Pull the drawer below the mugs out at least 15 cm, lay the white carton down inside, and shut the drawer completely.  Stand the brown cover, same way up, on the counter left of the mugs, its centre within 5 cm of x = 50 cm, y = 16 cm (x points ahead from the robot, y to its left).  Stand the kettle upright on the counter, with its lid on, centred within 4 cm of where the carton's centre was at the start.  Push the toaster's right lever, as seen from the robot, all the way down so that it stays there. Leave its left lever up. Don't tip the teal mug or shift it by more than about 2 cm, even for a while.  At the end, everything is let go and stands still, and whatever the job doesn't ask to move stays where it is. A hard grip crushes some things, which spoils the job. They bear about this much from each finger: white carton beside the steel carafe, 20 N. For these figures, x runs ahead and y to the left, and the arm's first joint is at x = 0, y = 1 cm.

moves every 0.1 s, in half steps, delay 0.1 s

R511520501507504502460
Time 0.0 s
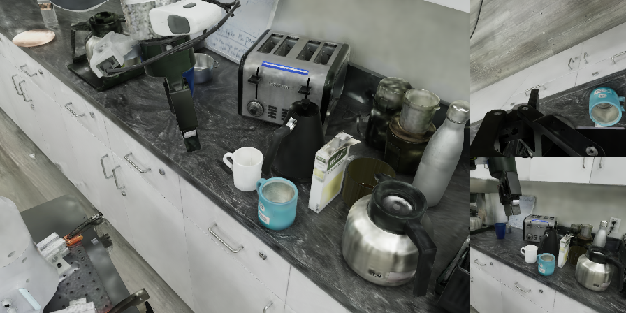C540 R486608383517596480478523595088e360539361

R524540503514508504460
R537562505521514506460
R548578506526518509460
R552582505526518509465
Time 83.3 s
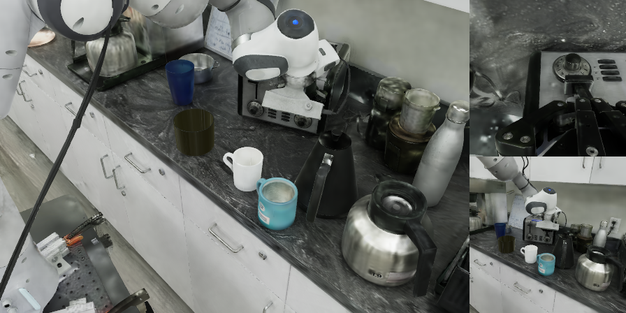C540 R550659484520586547409499540002e442555407

R484432461498500501540
R476404443496500501540
R465388427494500502540
R455374424495500504540
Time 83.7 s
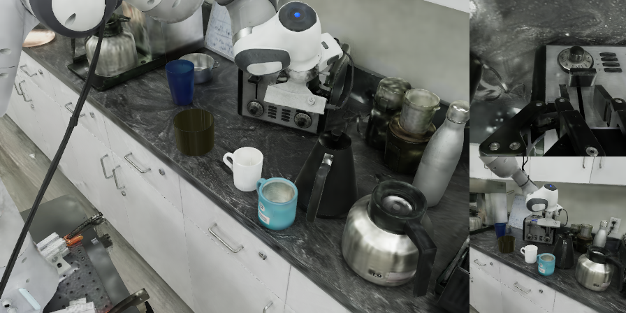C540 R551653482521586547408500540038e440552405

R449382430497502503540
R447398437497502505536
R454432452497502505526
R460462464495504506516
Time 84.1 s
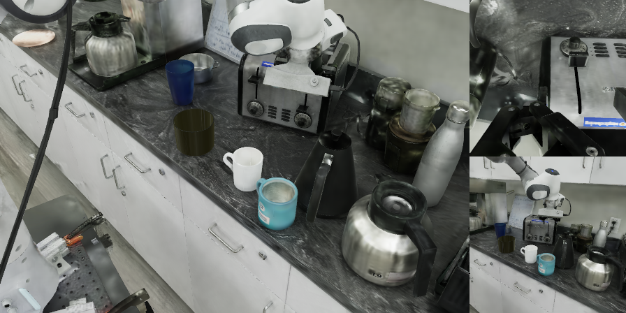C540 R549637474521585548408501539077e434545399

R467482475495504506506
R473490479495504504500
R476488482495502504500
R478484484
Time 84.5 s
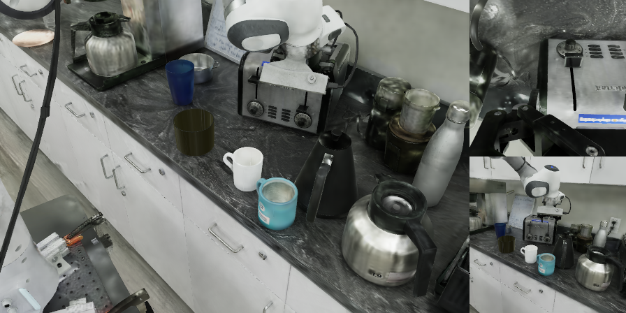C540 R547636472521586547408500540088e431543397

R479482488
R484486490
R488492495
R495498497
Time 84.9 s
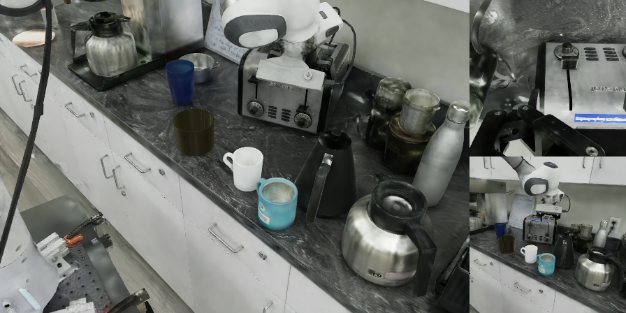C540 R545634470520587546408500540088e429541396

hold
R503504503
R505504503
R505502503
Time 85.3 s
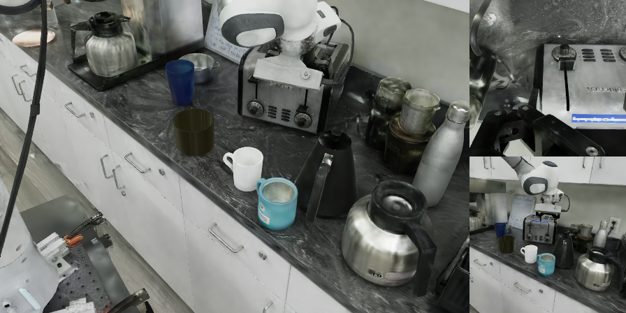C540 R544633470520587545409500540088e428541395

R505502503
R505502503
R505502503
R505502503
R505502503
R505502503
R505502503
R507502502
R507500502
R507498502
R505498503
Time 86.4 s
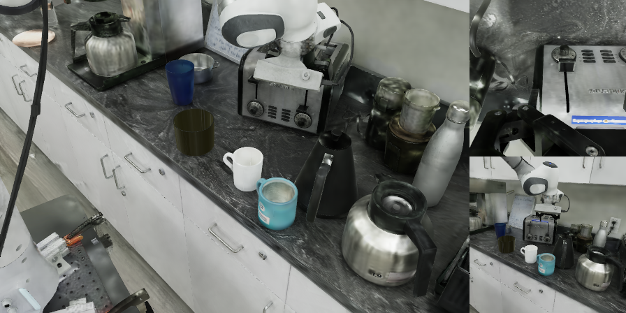C540 R544634470520587545409500540088e429541395

R505498503
hold
hold
hold
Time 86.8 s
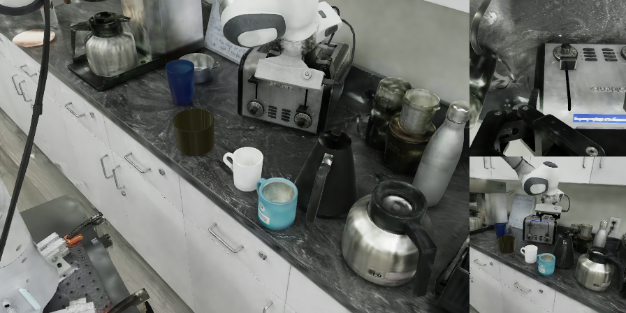C540 R545634471520587545408500540088e429541396

done
